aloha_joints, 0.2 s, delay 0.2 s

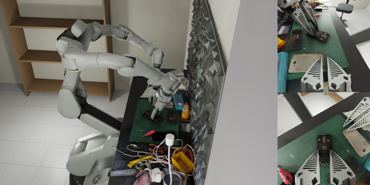R joints 29 -10 -146 -57 47 33 59, 472 -40 29, -28 20 -94, 58 81 0, 44. L joints 19 64 70 -104 -18 20 -64, 440 132 19, -7 -50 -87, -99 15 0, 18. Camera 525 -1549 1244, -9 82 -56, 99 11 0
[0.323, 1.123, 1.220, -1.816, -0.318, 0.341, -1.123, 0.15, 0.504, -0.170, -2.553, -0.994, 0.813, 0.583, 1.032, 0.37]

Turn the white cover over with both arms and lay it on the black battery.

[0.323, 1.123, 1.220, -1.814, -0.318, 0.341, -1.123, 0.15, 0.507, -0.171, -2.557, -0.997, 0.813, 0.583, 1.025, 0.27]
